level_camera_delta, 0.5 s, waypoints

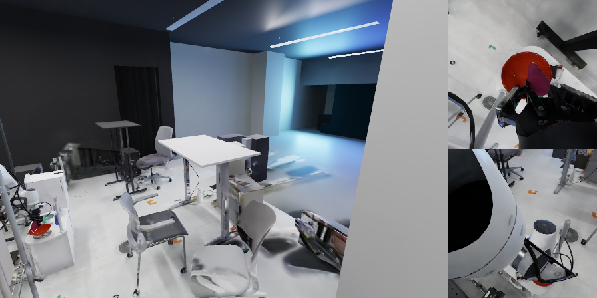R -1702 1158 1644, -2 100 -5, -96 0 28, 38. Camera 1274, 0 26 97, 100 0 0

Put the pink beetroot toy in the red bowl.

R507536483506497498462
